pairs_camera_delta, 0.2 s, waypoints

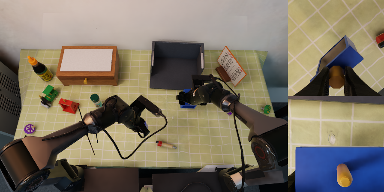R 195 19 847, -11 17 98, 99 4 11, 64. L -25 111 748, 21 34 92, 74 56 -38, 13. Camera 861, -1 -40 -91

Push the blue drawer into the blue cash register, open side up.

R: position x=-40 y=-4 z=-9 rotation rx=-4.9 ry=+1.1 rz=+11.2 grip=-40 | L: position x=+5 y=-4 z=-20 rotation rx=+6.3 ry=+9.2 rz=+5.5 grip=-13
